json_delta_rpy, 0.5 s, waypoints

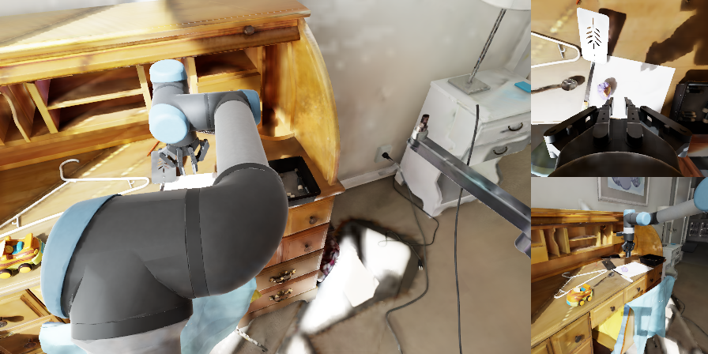R 835 -128 123, 2 -1 -100, -12 -99 1, 22. Camera 126 -7 759, 64 -32 -70, -44 -90 1

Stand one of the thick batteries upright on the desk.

{"arm": {"position": {"x": -50.4, "y": -183.4, "z": -33.3}, "rotation": {"roll": -11.0, "pitch": -19.3, "yaw": -4.9}}}
